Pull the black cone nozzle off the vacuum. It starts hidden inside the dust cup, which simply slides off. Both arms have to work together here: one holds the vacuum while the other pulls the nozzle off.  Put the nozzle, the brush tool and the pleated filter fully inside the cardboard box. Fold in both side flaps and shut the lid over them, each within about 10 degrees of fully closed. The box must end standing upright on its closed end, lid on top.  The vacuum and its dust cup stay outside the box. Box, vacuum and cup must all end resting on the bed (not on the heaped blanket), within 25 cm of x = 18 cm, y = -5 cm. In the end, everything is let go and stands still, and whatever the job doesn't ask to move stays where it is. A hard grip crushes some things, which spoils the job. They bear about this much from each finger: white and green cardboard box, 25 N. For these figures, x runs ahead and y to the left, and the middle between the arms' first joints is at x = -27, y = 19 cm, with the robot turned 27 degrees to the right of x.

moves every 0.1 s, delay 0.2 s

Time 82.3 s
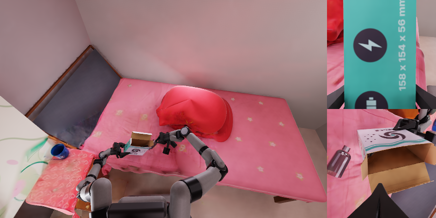C552 R491749370425566505434426488000e571693306 L442779369599505515515502401056e402730287

R505508512499499503500
R509515524499497506500
R504515519498499506500
R494521502498498504500
R496528498
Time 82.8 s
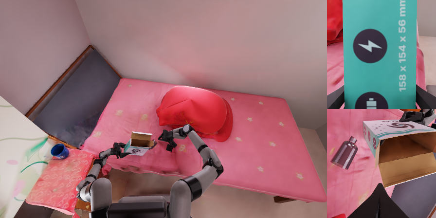C552 R497754378423563505436424489000e567698309 L442779368599505515515501401056e402730287

R501526500
R493525497
R485526498e488527499
R480518499e489526498
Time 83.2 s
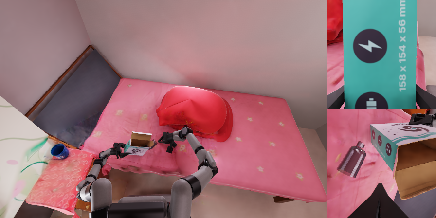C552 R497765377422563502437423489000e563705310 L442779368599505515515501401056e402730287

R481513494
R483501495
R486492498
R488485500
